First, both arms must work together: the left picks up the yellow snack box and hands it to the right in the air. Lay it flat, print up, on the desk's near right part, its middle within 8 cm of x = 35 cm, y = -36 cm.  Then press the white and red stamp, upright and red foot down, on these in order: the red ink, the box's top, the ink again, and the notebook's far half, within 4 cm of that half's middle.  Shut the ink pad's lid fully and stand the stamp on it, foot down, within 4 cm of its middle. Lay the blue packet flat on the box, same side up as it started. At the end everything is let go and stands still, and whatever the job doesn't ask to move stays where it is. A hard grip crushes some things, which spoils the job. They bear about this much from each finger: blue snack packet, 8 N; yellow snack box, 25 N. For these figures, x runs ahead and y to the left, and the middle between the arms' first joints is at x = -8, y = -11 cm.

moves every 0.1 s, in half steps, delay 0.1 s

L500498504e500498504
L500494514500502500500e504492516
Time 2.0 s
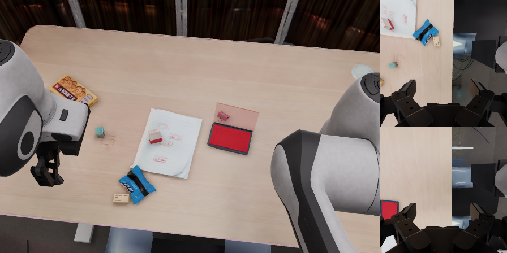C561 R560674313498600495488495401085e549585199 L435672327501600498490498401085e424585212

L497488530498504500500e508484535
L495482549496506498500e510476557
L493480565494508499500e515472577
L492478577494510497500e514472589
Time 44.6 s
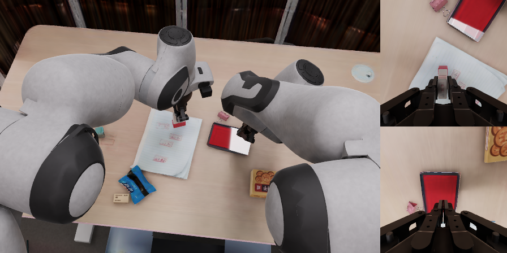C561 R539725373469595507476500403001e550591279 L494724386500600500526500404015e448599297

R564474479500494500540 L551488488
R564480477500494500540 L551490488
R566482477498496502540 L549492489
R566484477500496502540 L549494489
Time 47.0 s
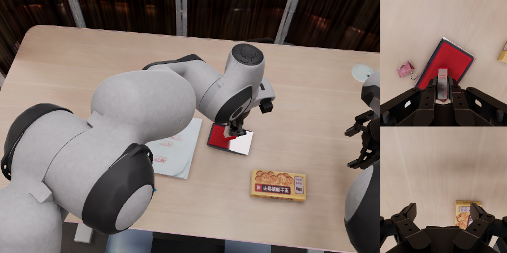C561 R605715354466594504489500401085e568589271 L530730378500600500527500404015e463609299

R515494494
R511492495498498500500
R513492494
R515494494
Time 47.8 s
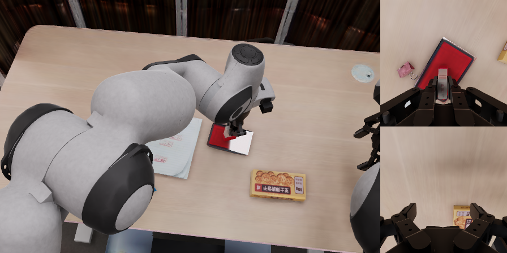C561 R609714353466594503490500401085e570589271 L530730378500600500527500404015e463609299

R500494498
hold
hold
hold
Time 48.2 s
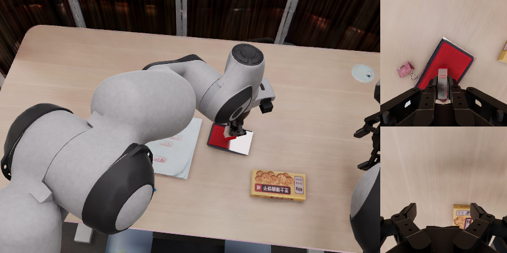C561 R609714353466594503490499401085e570589271 L530730378500600500527500404015e463609299

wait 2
L500502500500498500524
L500502500500498500524
L500502500500500500523
L500496502500500500514
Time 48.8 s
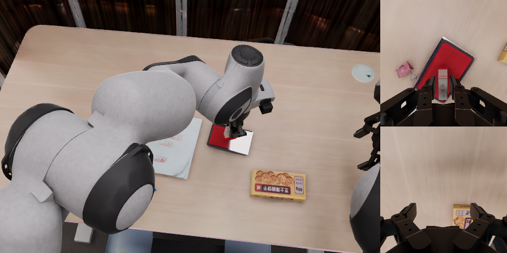C561 R609714353466594503490499401085e569589271 L530731378500600500527500404034e463609299

L500492500500500500505
L498496498
hold
hold
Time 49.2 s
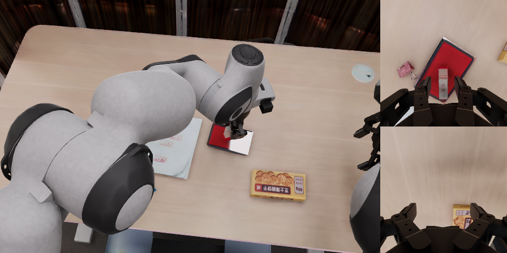C561 R609714353466594503490499401085e569589271 L530730378500600500527500404038e463609299

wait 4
L500492500500500500521
L500484500500500500521
L500458500500500500540
L500440498498500500533
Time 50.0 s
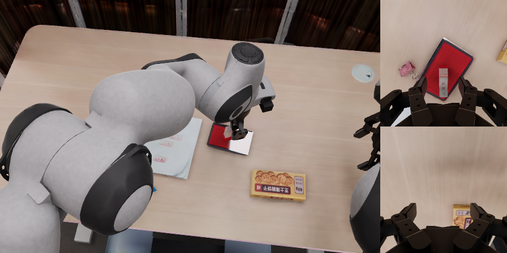C561 R609714353466594503490499401085e569589271 L530727378500600500527500404061e461606298

L476448487498512500524
L453472475498526500515
L436500467500530500505
L436506467502528498500
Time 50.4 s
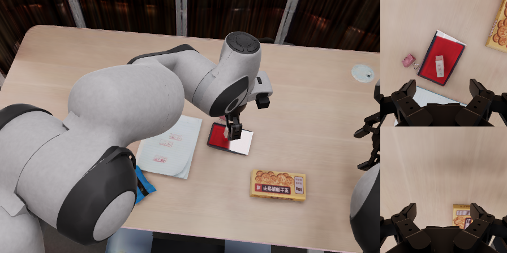C561 R609714353466594503490499401085e569589271 L524719375500600499516499401085e457601294

L440506466502528500500
L440510466500530500500
L438510469500530500500
L440510468500528500500
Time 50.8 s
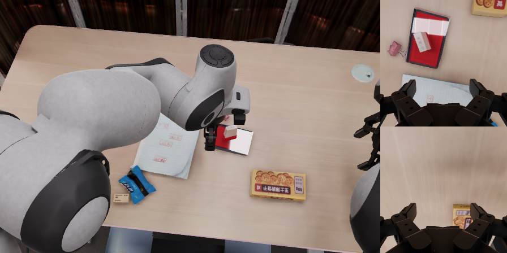C561 R609714353466594503490499401085e569589271 L510721367500600499491499400085e450594288

L438510469502528500500
L440510468500530500500
L440512468500530500500
L438510469500528500500
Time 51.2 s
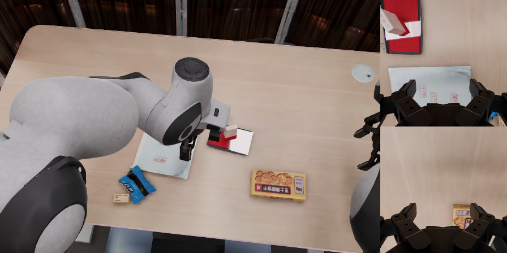C561 R609714353466594503490499401085e569589271 L497723361499600499470499404085e445589284

L440510468502528498500
L440510466500528498500
L440510468500528498500
L442510468500528500500
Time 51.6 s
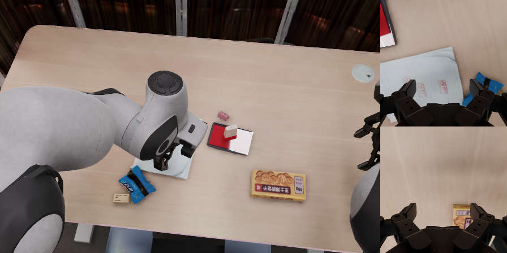C561 R609714353466594503490499401085e569589271 L486725355500600500454499411085e441586279

L442510468502528500500
L440510466500530500500
L466506482500518498500
L470504485500514498500
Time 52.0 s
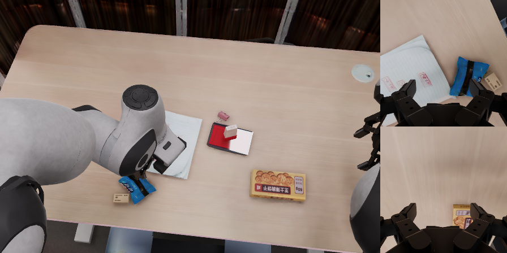C561 R609714353466594503490499401085e569589271 L473728348500600500437499423085e437584274

L474506485500518500500
L461508478500518500500
L475502491502510500500
L485500494500508498500
